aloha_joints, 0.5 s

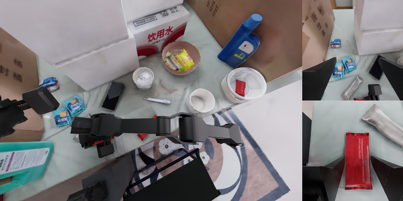R joints 65 147 125 -42 -12 -21, 215 247 18, -1 49 -87, 100 -1 -2, 52. L joints -1 70 73 -43 0 1, 354 305 287, 77 -2 -64, -2 -100 0, 86. Camera 117 20 594, 30 -12 -95, -37 -93 0
[-0.010, 1.222, 1.279, -0.757, 0.007, 0.009, 1.00, 1.138, 2.560, 2.182, -0.725, -0.218, -0.359, 0.60]

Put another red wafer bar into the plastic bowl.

[-0.010, 1.222, 1.279, -0.757, 0.007, 0.009, 1.00, 1.135, 2.425, 2.150, -0.808, -0.215, -0.355, 0.58]
